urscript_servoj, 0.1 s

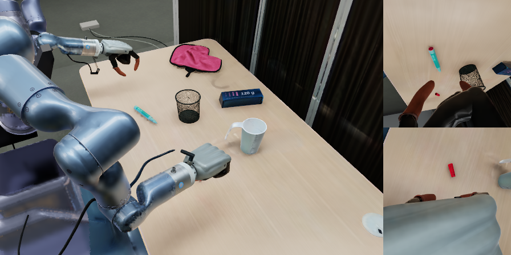R joints 24 -75 -1 -85 -87 65 -10, 369 -271 146, 8 48 -88, 92 32 25, 39, tips -7 96 120, -18 128 143, -21 86 87, -36 86 75, -51 88 65. L joints -15 -87 -9 -113 53 81 45, 326 294 138, 28 -55 -79, 96 21 19, 38, tips 27 89 118, 47 123 137, 40 78 84, 51 81 67, 66 79 55. Camera 107 -793 812, 30 69 -66, 92 -40 0
servoj([0.4219, -1.3013, -0.0095, -1.4797, -1.5138, 1.1360, -0.1810]) # right
rq_move(154) # right
set_thumb([-0.007, 0.096, 0.120]) # right
set_index([-0.018, 0.128, 0.143]) # right
set_middle([-0.021, 0.086, 0.087]) # right
set_ring([-0.036, 0.086, 0.075]) # right
set_little([-0.051, 0.088, 0.065]) # right
servoj([-0.2585, -1.5103, -0.1520, -1.9749, 0.9276, 1.4202, 0.7939]) # left
rq_move(161) # left
set_thumb([0.027, 0.089, 0.118]) # left
set_index([0.047, 0.123, 0.137]) # left
set_middle([0.040, 0.078, 0.084]) # left
set_ring([0.051, 0.081, 0.067]) # left
set_little([0.066, 0.079, 0.055]) # left

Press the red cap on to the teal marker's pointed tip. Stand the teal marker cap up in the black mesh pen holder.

servoj([0.5109, -1.3369, -0.0250, -1.4193, -1.5159, 1.0411, -0.1418]) # right
rq_move(159) # right
servoj([-0.2983, -1.6275, -0.1988, -1.9560, 0.8136, 1.4531, 0.8706]) # left
rq_move(163) # left
